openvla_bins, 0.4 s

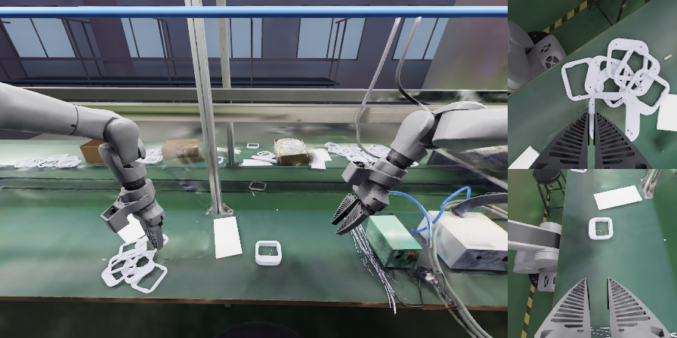R 259 174 627, -41 79 46, -1 -50 87, 33. L -316 251 673, 3 87 49, -84 -25 49, 8. Base. Camera 627, 0 -86 -50

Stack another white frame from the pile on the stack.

128 128 128 128 128 128 70 158 129 131 126 93 109 0 128 128 128
